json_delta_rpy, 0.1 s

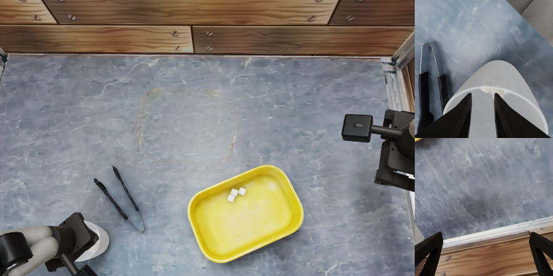R 423 -333 207, -1 0 -100, 96 -27 -1, 89. L 258 254 75, 5 -19 -98, -64 75 -18, 23. Camera 254 -24 777, 33 4 -94, 4 -100 -3

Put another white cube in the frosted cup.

{"left": {"position": {"x": -0.1, "y": 0.8, "z": 13.3}, "rotation": {"roll": 0.0, "pitch": -0.3, "yaw": -0.5}}}
